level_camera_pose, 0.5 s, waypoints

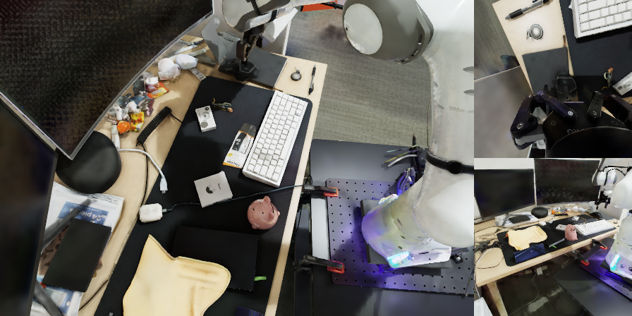R 51 741 765, 1 100 1, -54 2 -84, 88. Camera 839, 0 89 46, 100 0 0
R513685441501600501446502416088

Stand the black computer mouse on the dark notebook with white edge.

R503688443500600500470500405088
